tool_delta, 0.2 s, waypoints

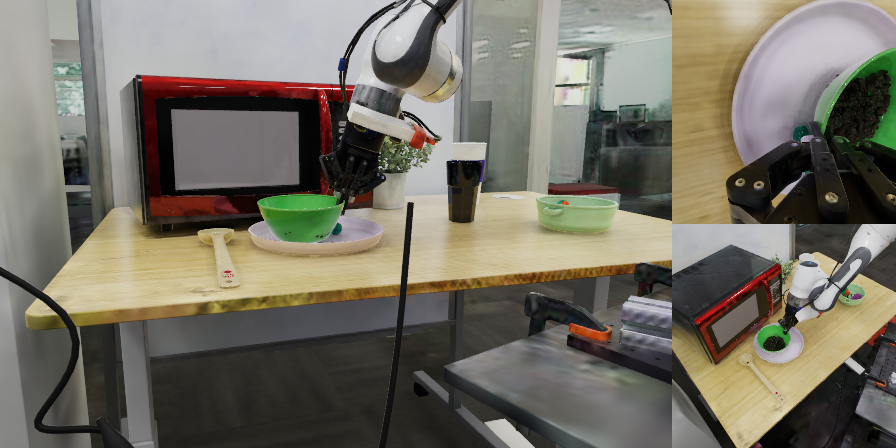R 9 158 937, -31 95 -7, -93 -31 -21, 4. Camera 219, 0 20 98, 100 0 0

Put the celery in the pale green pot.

R519496491501500500496
